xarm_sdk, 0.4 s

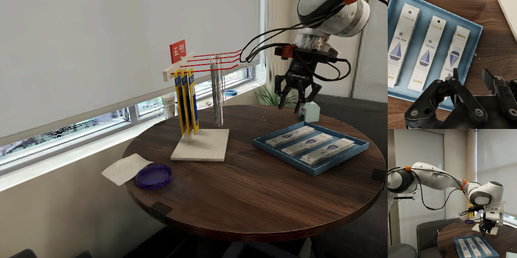R 644 -113 99, 12 31 -94, 99 6 15, 47. Camera 302 626 386, 67 -63 -39, -71 -70 -9
arm.set_servo_cartesian([643.7, -112.6, 98.7, 171.1, -17.3, 95.9])
arm.set_gripper_position(455)

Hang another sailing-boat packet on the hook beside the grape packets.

arm.set_servo_cartesian([620.3, -112.7, 67.5, 178.1, -3.1, 102.8])
arm.set_gripper_position(452)
